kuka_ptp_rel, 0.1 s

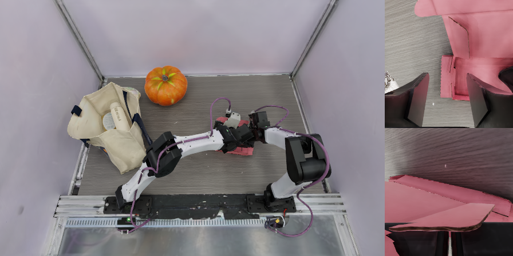R joints 8 91 40 -12 -21 31, 286 -188 17, 37 41 -84, -22 -84 -50, 0. L joints -65 132 108 -45 -43 -41, 299 -103 67, 73 5 -68, -16 -96 -24, 56. Camera -168 12 962, 50 1 -87, -1 -100 -2

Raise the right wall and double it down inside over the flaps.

L: PTP_REL {A1 -0.02, A2 0.17, A3 -0.61, A4 0.89, A5 -0.05, A6 0.01}
L: GRIP(55.8)
